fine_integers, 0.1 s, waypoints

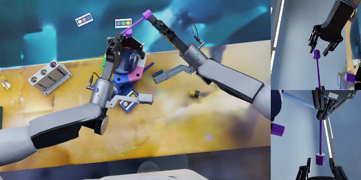R 509 -66 291, 57 67 47, -54 -11 83, 42. L 468 39 281, 91 -37 16, 14 -9 -99, 5. Camera 151 -13 854, 25 3 -97, -9 -99 -6
50891,-6606,29061,2315,12695,18465,4206,46814,3884,28103,-9304,13331,-16064,517

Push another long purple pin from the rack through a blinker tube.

51473,-6077,29628,2306,12651,18462,4270,46819,3884,28088,-9297,13331,-16059,0
